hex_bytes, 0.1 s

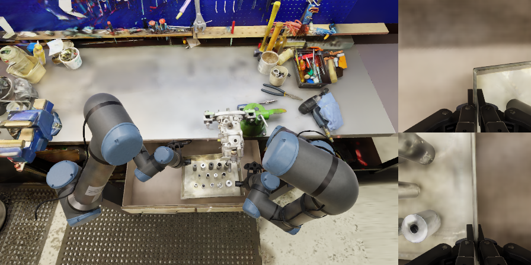R 216 1195 269, -22 96 16, 97 22 1, 4. L -98 1198 387, 22 96 17, 98 -22 0, 4. Camera 1069, -1 90 44, 100 1 0

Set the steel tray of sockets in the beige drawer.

7FF80A816800800800FF08037FD819800800800FF0
